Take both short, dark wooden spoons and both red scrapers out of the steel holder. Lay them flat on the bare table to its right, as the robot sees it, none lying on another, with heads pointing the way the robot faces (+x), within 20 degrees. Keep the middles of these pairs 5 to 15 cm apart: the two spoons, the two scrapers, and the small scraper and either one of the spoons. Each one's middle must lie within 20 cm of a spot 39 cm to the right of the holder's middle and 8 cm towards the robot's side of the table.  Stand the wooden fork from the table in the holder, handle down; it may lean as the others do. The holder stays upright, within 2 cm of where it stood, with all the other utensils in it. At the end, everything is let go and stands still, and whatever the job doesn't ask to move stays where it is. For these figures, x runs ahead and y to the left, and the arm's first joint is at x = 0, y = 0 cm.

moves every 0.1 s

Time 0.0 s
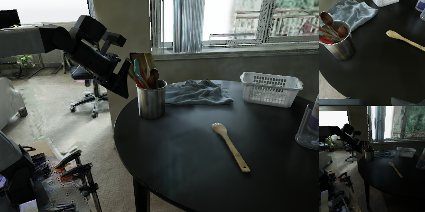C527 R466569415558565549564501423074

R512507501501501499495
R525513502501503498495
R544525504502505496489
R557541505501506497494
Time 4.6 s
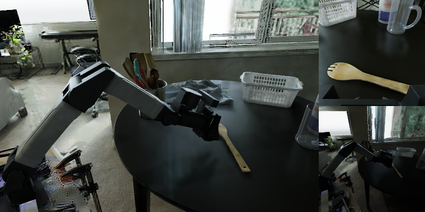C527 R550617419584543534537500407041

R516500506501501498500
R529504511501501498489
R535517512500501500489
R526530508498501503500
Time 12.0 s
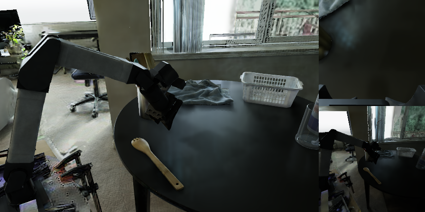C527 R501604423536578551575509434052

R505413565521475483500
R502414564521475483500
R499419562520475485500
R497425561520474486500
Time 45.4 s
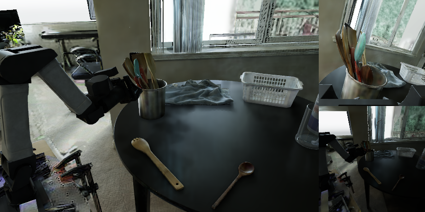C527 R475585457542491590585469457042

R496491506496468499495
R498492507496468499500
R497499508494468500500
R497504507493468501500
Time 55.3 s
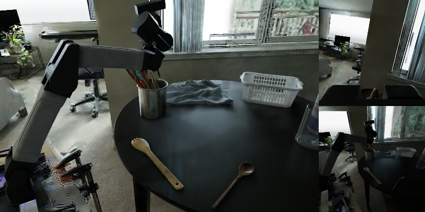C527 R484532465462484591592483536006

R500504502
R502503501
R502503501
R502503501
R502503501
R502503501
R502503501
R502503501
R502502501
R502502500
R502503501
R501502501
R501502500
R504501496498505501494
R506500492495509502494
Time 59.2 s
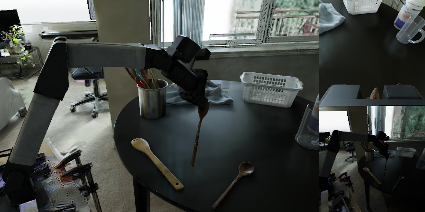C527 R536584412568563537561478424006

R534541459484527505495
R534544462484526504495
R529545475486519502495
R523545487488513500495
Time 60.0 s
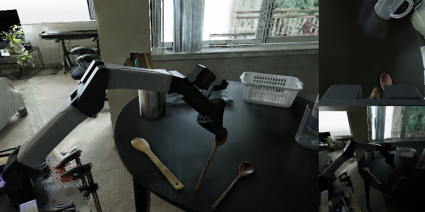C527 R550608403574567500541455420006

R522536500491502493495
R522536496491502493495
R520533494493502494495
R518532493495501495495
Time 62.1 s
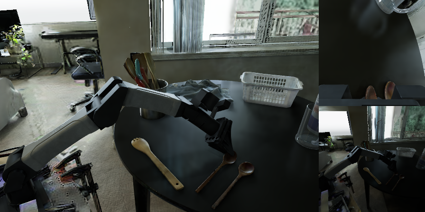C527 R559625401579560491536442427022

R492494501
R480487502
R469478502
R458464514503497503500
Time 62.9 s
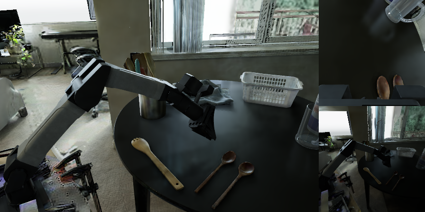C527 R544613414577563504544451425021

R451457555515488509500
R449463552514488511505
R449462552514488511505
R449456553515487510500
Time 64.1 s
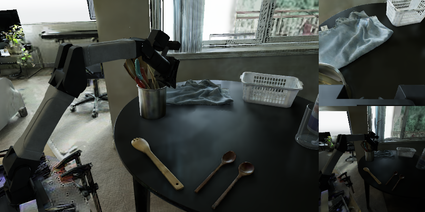C527 R510583466554562557575495434026

R463487530504496506500
R473503518500498506500
R479513510497499506500
R486515502496500506500
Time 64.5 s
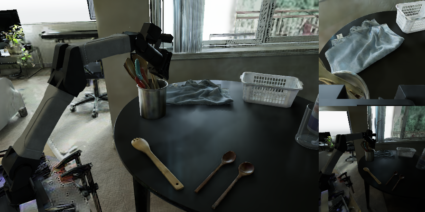C527 R504579474551560562577500436026

R490511498496500504500
R492506497497500503500
R493503498497500502500
R493502498497500502500
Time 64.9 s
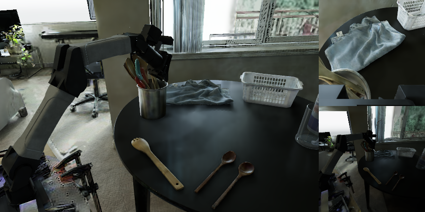C527 R504581474550562561577501436026

R493503498497500502500
R493504498
R494505499
R496503499
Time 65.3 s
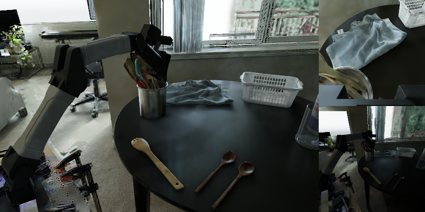C527 R502581474548564560577501437026

hold
hold
hold
hold
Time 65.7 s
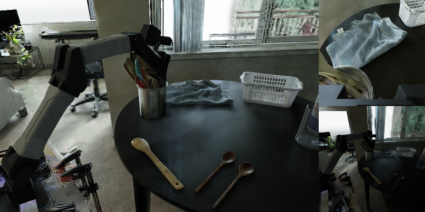C527 R501581474548564559577500436026

R502504501
R503507502
R505513505
R506520507
R507524508
R507527508
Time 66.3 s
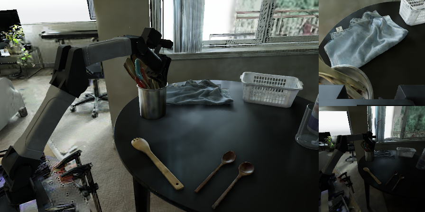C527 R502586474548565559577500436026

R506522507
R505517506
R505510505503500498500
R504505505503500498500
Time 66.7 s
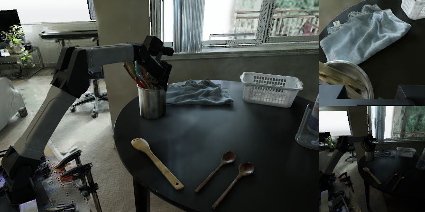C527 R502593475547567558577501436026

R504498504503500497500
R504493505504500497500
R504493504503500497500
R503494503503500498500
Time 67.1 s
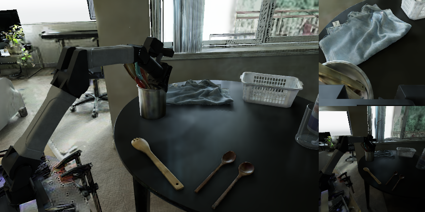C527 R503593475548566558577501436026

R502494503503500498500
R502494503503500498500
R502494502
R501492501
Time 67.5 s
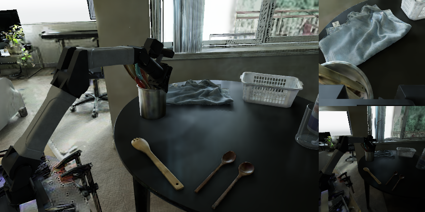C527 R503594475548565559577501436026

R501491501
R500492500
R499493499
R499493499
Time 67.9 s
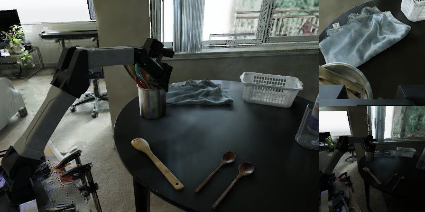C527 R504594476549564559577501436026

R499493499
R500493500
R500494499
R500497499
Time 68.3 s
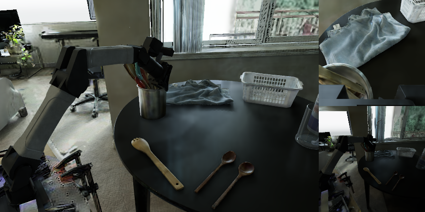C527 R504592476549564560577501436026

hold
hold
hold
R500501500499500500473
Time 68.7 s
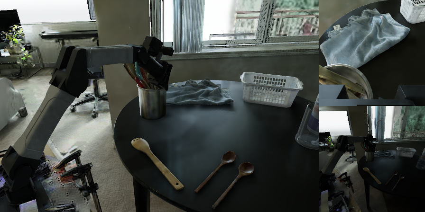C527 R504592476549563560577501436020

R500501500499500500473
R500501500499500500486
hold
hold
hold
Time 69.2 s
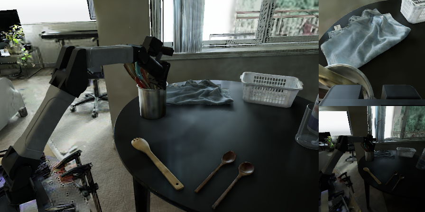C527 R503592476549563560577501436004

hold
hold
hold
R501501501
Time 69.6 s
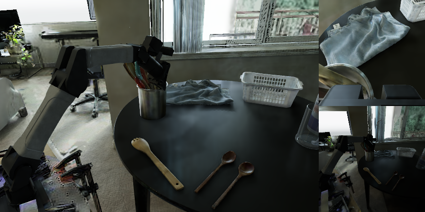C527 R503592475549564559577501436004

R502500502
R502501502
R501500502
R502500502
R502500502
R502500502
R502500502
R501500502
R501500502
R501500502
R501500502
R501500502
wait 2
R499500499501504500496
R497500497501508500496
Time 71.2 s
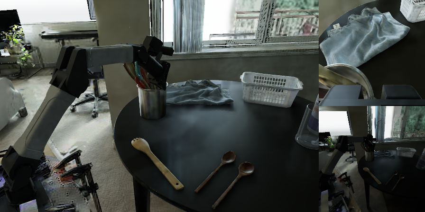C527 R503592476550564559576500436004

R494501493501514500496
R489501488501519501497
R485501485500524502496
R483501482500527503496
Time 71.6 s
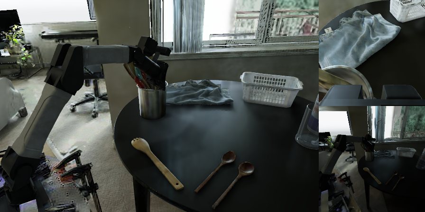C527 R503592475558562553569498428004

R483501482500526504496
R484501481500525504496
R487501482500520504496
R489501482500517504496
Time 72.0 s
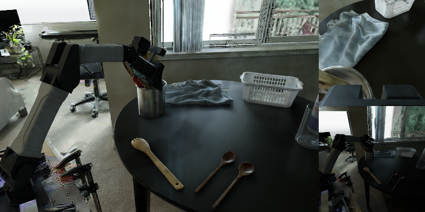C527 R499592474567561541553499415004

R491501482499512504496
R493501482499509503496
R493501482498507503496
R494501483498507503496
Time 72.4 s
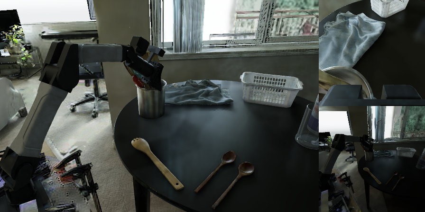C527 R499592474569561539549500413004

R494501483498506503496
R495501485497505503496
R496501487497503502496
R498501491497502501496
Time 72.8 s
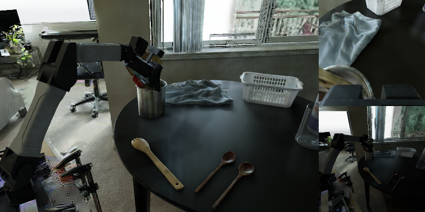C527 R497592472570562535545501410004

R498501493
R498500495
R499500497
hold
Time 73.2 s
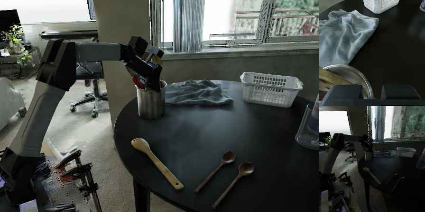C527 R497592470570563533543500410004

hold
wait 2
R499500501500498500520
R499500501500498500520
R499500502500499500519
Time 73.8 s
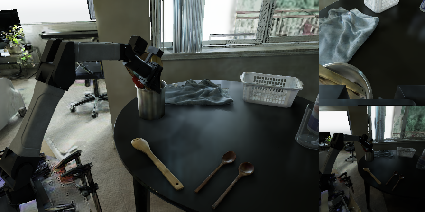C527 R496592469570564533545498410025

R501500505
R501501506
R502501505
R502501505
R502501505
R502501505
R502501505
R502501505
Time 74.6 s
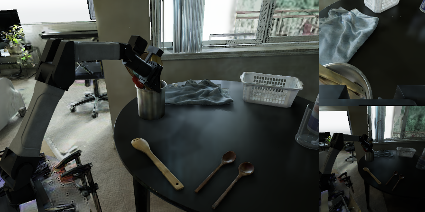C527 R497591469570564533545498410025

R502502505
R501503503
R501505502
R500507501
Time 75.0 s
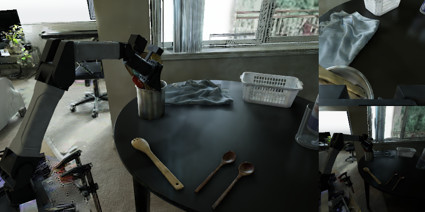C527 R497590470570562534544500410025

R500507500
R499506499
R500503499
hold
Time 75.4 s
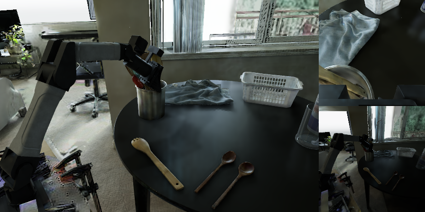C527 R497591470570563534544499410025

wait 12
R497495498
R495489497
R492477495
R488466493
R482455494504494498500
R475449495508488496500
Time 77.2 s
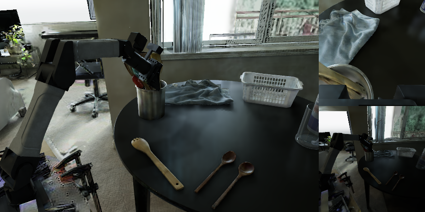C527 R495588469568565534546499411025

R469453497511481493492
R469454503515476490492
R471457510518473488495
R473461515520471487500
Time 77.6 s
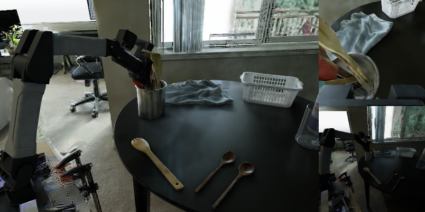C527 R485583466561559553563505422014

R475462516520470486493
R475460515521470486500
R475457514521470485500
R477455511522471485500
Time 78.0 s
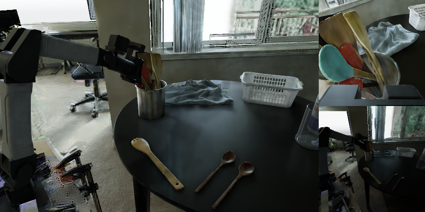C527 R476582470546546576582510444008

R477455509522471485500
R475456507522471485500
R474459506520473486500
R474460505519474486500
